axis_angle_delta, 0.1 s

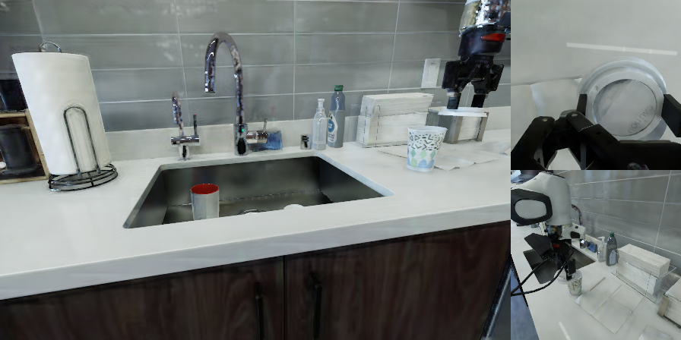R 428 -183 166, -1 9 -100, 22 97 8, 72. Camera 123 531 231, 85 -43 -32, -46 -89 -4

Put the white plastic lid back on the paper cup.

position: 7.4 1.5 -0.7; rotation: -0.36 0.93 0.12 7.6; gripper: 6.0
